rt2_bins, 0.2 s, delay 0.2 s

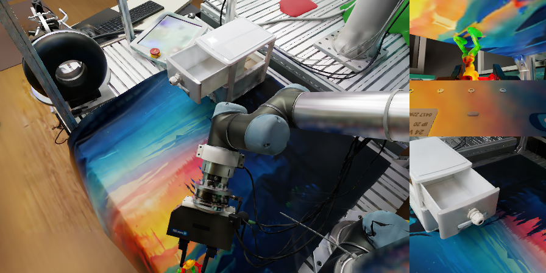R 236 346 60, -47 67 -57, -82 -58 0, 41. Camera 150 409 713, 43 -39 -81, -64 -77 3

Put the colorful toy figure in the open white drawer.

0 131 125 139 126 124 130 197
